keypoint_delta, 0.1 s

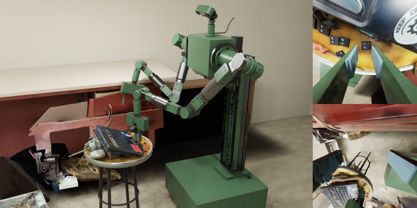R -192 781 2140, -26 96 -10, 89 28 36, 86. L -112 889 1815, 1 100 0, -72 1 70, 26. Camera 909, 0 34 94, 100 0 0

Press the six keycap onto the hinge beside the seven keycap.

R500500500500500500500500500 L500500500503500497497500503
